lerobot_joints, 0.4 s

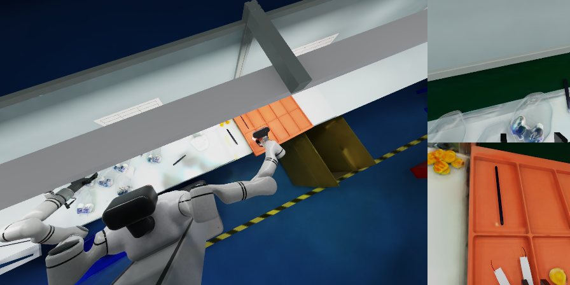R joints -12 68 -82 -43 -88 -48 109, 183 -711 64, 41 -25 -88, 1 -96 28, 20. L joints -13 -97 47 127 124 119 -176, 331 334 232, 56 -13 -82, -23 -97 -1, 64. Camera 49 -291 1020, 23 -10 -97, -39 -92 0
{"right_j1.pos": -12.5, "right_j2.pos": 68.0, "right_j3.pos": -81.6, "right_j4.pos": -42.6, "right_j5.pos": -88.0, "right_j6.pos": -48.4, "right_j7.pos": 108.9, "right_grip.pos": 31, "left_j1.pos": -13.0, "left_j2.pos": -96.7, "left_j3.pos": 47.2, "left_j4.pos": 127.4, "left_j5.pos": 123.8, "left_j6.pos": 118.6, "left_j7.pos": -175.9, "left_grip.pos": 100}

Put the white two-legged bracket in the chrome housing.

{"right_j1.pos": -7.3, "right_j2.pos": 70.5, "right_j3.pos": -80.8, "right_j4.pos": -32.6, "right_j5.pos": -87.0, "right_j6.pos": -47.7, "right_j7.pos": 100.9, "right_grip.pos": 31, "left_j1.pos": -13.0, "left_j2.pos": -96.7, "left_j3.pos": 47.2, "left_j4.pos": 127.4, "left_j5.pos": 123.8, "left_j6.pos": 118.6, "left_j7.pos": -175.9, "left_grip.pos": 100}
